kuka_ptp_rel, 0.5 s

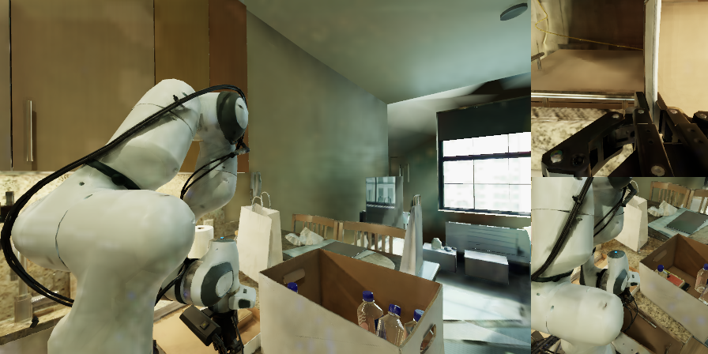R joints 18 33 0 -162 3 195 24, 297 90 36, 0 -1 -100, 14 99 -1, 7. Camera -105 -348 547, 81 59 0, 59 -81 -2

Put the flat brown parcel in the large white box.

PTP_REL {A1 0.17, A2 -4.99, A3 -0.12, A4 -1.80, A5 0.10, A6 -3.34, A7 -0.14}
GRIP(22.3)
